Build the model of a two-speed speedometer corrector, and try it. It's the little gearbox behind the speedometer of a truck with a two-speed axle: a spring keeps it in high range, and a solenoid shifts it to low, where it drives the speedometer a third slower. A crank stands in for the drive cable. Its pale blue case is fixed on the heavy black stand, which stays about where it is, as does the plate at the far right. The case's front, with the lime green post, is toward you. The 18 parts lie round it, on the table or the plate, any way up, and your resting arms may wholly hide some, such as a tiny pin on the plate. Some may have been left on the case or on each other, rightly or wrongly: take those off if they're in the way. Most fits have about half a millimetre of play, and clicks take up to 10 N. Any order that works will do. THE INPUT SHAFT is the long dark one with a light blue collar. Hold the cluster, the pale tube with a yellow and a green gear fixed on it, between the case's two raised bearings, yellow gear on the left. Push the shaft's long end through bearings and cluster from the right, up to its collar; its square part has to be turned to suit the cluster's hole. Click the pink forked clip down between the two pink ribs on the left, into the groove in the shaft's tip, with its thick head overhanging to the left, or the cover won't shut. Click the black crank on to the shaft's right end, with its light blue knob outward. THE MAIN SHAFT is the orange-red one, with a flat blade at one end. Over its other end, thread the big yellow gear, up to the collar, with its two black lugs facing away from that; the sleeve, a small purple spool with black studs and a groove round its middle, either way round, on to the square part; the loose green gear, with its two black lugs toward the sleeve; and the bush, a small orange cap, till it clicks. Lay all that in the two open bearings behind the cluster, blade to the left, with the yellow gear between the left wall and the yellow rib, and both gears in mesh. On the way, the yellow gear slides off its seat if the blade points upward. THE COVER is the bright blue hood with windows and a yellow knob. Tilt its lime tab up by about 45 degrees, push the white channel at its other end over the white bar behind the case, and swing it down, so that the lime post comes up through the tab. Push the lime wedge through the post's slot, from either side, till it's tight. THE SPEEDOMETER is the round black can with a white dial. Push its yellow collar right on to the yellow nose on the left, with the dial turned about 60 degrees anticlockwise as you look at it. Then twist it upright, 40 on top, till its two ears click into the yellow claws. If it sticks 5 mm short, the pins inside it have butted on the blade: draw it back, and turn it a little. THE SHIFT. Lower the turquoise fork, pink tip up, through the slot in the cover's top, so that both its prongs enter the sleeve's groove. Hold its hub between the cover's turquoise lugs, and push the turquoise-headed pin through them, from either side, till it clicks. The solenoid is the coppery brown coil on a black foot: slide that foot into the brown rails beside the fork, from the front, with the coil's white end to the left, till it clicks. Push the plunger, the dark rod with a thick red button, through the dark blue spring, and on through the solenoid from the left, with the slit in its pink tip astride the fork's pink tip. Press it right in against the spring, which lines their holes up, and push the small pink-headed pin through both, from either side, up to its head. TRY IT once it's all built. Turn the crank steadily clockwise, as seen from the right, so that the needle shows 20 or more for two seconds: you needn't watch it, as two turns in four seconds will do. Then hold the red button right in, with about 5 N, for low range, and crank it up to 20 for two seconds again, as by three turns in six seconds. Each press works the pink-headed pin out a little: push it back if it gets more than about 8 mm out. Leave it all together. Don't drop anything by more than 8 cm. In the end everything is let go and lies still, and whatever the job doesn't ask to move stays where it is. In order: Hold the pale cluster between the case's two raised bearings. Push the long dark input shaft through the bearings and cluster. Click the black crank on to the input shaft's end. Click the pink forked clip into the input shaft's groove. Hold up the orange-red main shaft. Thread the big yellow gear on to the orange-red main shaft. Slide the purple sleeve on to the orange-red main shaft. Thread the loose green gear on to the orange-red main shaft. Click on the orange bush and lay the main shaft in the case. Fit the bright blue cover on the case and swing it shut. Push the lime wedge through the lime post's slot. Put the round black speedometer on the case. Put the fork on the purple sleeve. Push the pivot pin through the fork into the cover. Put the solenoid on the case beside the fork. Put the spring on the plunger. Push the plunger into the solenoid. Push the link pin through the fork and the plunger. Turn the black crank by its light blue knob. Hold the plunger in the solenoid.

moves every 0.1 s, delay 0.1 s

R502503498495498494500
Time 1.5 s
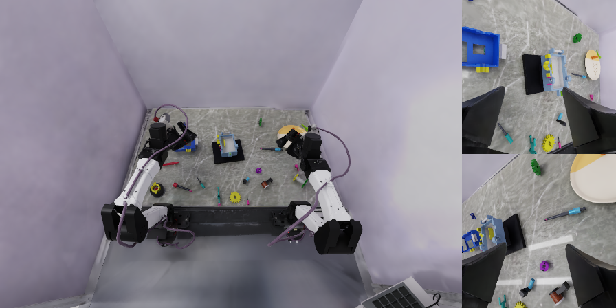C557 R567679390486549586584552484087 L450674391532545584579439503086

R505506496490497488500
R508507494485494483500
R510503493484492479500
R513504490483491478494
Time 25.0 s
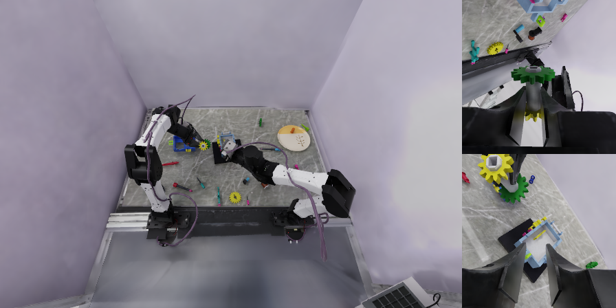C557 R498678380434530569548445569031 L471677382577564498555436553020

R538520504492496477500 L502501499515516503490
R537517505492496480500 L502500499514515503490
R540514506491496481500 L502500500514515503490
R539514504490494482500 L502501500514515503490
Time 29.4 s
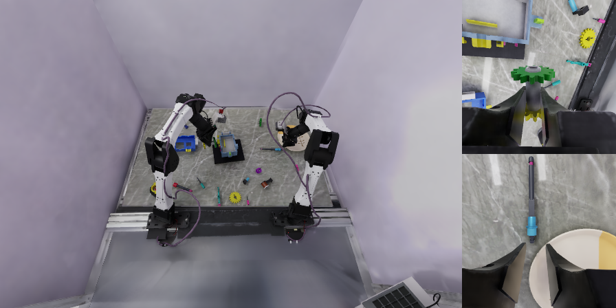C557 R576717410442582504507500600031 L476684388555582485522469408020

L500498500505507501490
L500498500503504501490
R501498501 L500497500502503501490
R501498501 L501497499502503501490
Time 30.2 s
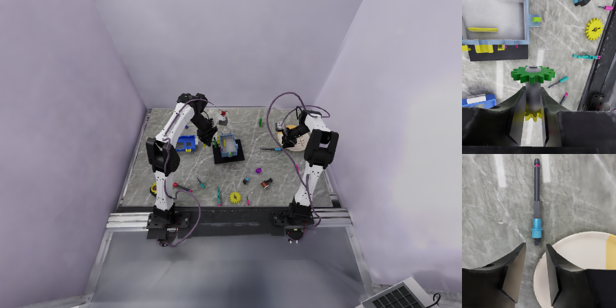C557 R576717410442581503507501600031 L476684388553584485516473405020

hold
hold
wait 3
R498508500503499500500
R496515499504499500500
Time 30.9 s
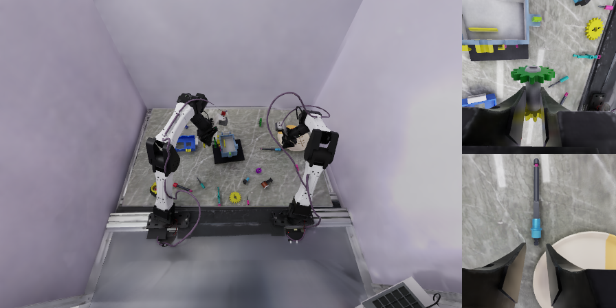C557 R576717410442581503507501600031 L476684389553584485516473405020

R495519499506499500500
R496511504507499500500
R497506509507499500500
R497503511507500500500
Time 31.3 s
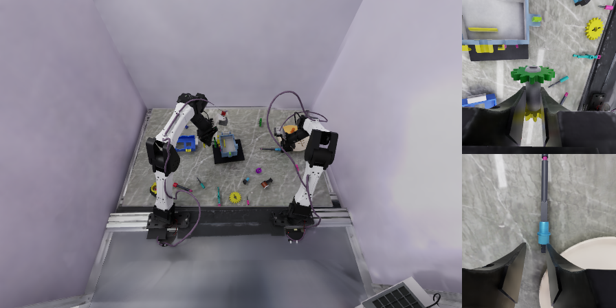C557 R576724407442581504507500600031 L476684389553584485516473405020

R496504508505500500500
R496506505
R496504505
R496504505
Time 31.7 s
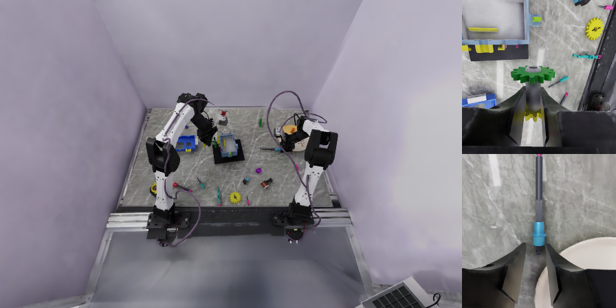C557 R576726409443582507507496600031 L476684389553584485516473405020

R495506503
R494506502
R494504501
R494503501
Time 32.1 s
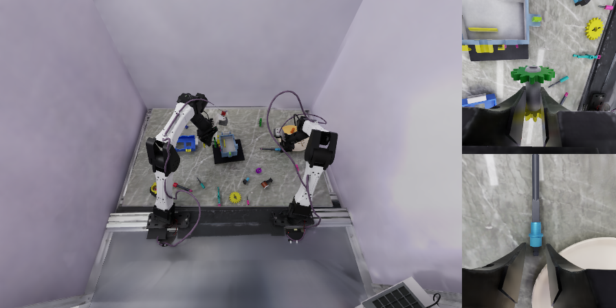C557 R576727410443582508507495600031 L476684389553584485516473405020

R494503500
R495502500
R495502500
R495502500
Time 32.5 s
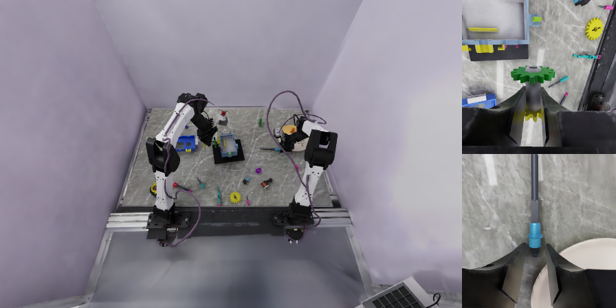C557 R575728410443582508507495600031 L476684389553584485516473405020

R496502500
R498502500
hold
hold
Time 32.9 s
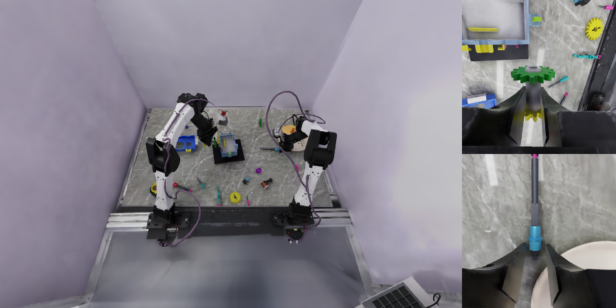C557 R575727410443582508507495600031 L476684389553584485516473405020

hold
hold
hold
hold
R500502499
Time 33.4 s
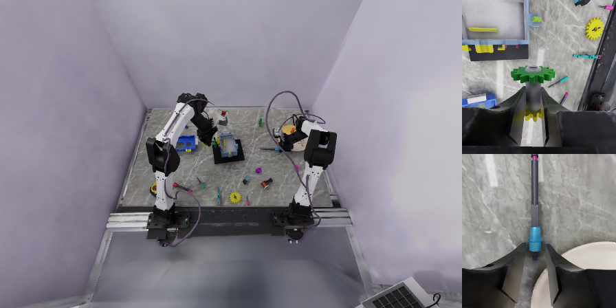C557 R574728410442581508507495600031 L476684389553584485516473405020

hold
R500502499
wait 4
R500500500500500500470
R500500500500500500470
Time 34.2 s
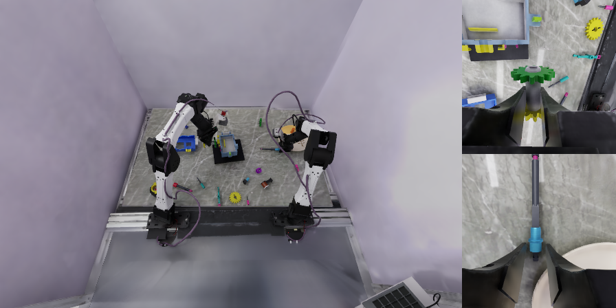C557 R574728410442581508507495600021 L476684389553584485516473405020

R500500500500500500480
R500500500500499500485
R500500500500500500485
R500500500500500500485
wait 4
R500486500 L510501504507500497490
R500473500 L519503509514500494490
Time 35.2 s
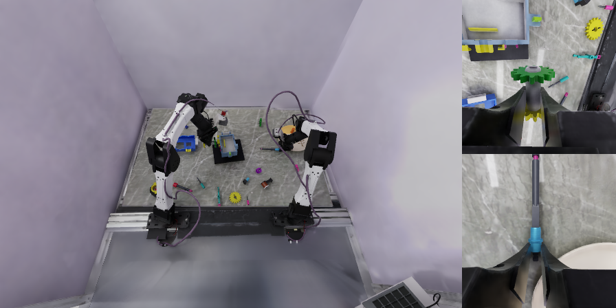C557 R574728410442581508507495600016 L476684389553584485516473405020

R498467500505499500490 L532505513514499493490
R496463502512498499490 L542499517515500492490
R495463502516498499490 L545492521514499492490
R492462503522497499490 L544499521507499495490
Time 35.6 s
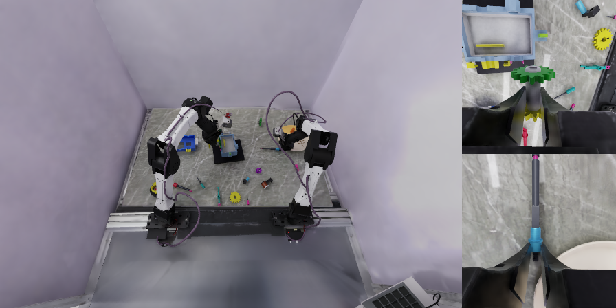C557 R574724407442581508507494600016 L485688392556582493514482403020

R489462509527496499490 L543506522501498498490
R490469511525495499490 L534510520498498500490
R488470514528495499490 L526520512492498504490
R487470516531494499490 L517523503488499507490
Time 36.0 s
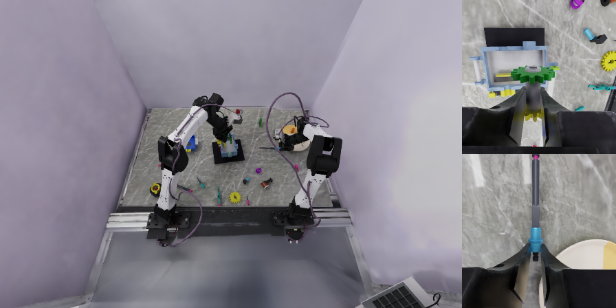C557 R571719406442579520505479598016 L497690399558581494514482403020

R484471514534494499490 L511519500489499506490
R481467516537493499490 L505522494490499506490
R479466520539493499490 L498521487491499506490
R479467521540493500490 L498514490495500504490
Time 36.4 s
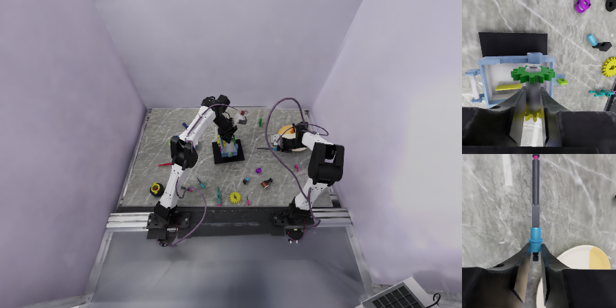C557 R566718404440572534501458591016 L500696401555582488516475404020

R478468521540493501490 L499511492497500503490
R478467521540493501490 L500506495
R476465521541493502490 L501501497
R475463521541494502490 L502498498
